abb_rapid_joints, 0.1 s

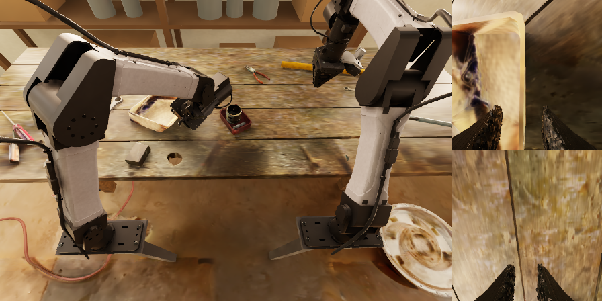R joints -2 132 132 -91 0 93, 440 -321 138, 0 0 -100, -100 10 0, 18. L joints -42 118 82 -50 -44 -5, 370 136 64, 50 48 -72, -39 -61 -69, 32. Camera -89 0 555, 54 -2 -84, -2 -100 1
T_ROB_R: MoveAbsJ [-2.1,131.7,132.5,-90.6,0.2,93.5], vmax, fine, tool0;
T_ROB_R: g_MoveTo 18.3;
T_ROB_L: MoveAbsJ [-42.0,118.2,82.3,-50.3,-44.2,-4.6], vmax, fine, tool0;
T_ROB_L: g_MoveTo 31.7;

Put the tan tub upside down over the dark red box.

T_ROB_L: MoveAbsJ [-40.2,119.0,79.9,-44.7,-43.8,-1.9], vmax, fine, tool0;
T_ROB_L: g_MoveTo 32.5;
